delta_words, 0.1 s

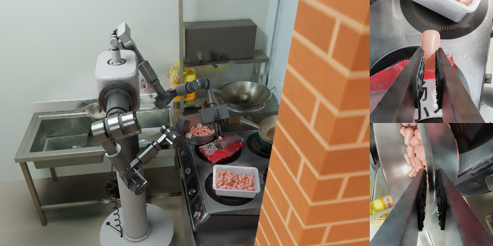R 28 1227 1665, 42 62 67, -33 79 -52, 8. L 196 1168 1575, 22 82 -54, -92 -1 -39, 9. Camera 1328, 0 56 83, 100 0 0

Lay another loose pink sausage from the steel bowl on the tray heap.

R right 0 close 5 L right 21 down 7 near 56 tipnear 5 tipright 2 close 3
